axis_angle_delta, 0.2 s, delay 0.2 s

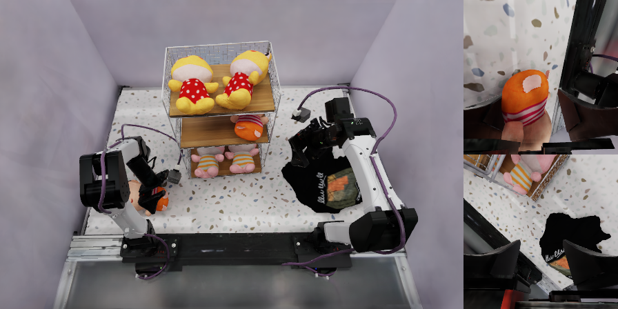R 259 -225 215, 31 48 -82, 68 -71 -16, 88. L 156 296 43, -44 -40 -80, -86 -8 51, 88. Camera -150 6 980, 47 0 -88, -1 -100 -1

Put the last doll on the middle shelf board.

right position: 0.0 0.0 0.0; rotation: -0.83 0.38 -0.40 0.1; gripper: 8.8
left position: 3.2 1.1 5.7; rotation: 0.67 -0.74 -0.11 0.4; gripper: 8.9
